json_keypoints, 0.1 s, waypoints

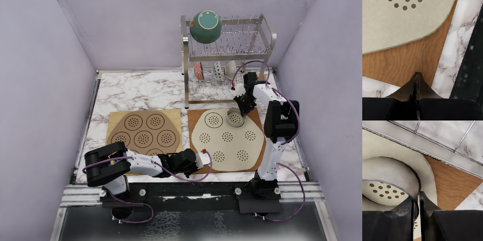R 405 -301 45, 20 6 -98, 46 -89 4, 5. L 112 -38 31, 23 -73 -65, -96 -30 0, 0. Camera -165 40 972, 50 0 -87, -1 -100 0
{"right": {"points": [381.4, -307.7, 162.9, 399.6, -289.8, 45.0, 410.9, -311.7, 46.0]}, "left": {"points": [84.8, 49.5, 108.3, 102.5, -40.8, 30.7, 121.6, -34.9, 30.8]}}

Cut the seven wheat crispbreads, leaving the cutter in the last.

{"right": {"points": [373.0, -294.0, 193.3, 391.0, -281.6, 74.9, 399.8, -299.6, 76.1]}, "left": {"points": [80.7, 61.6, 94.4, 95.8, -21.6, 8.7, 114.9, -15.7, 8.6]}}
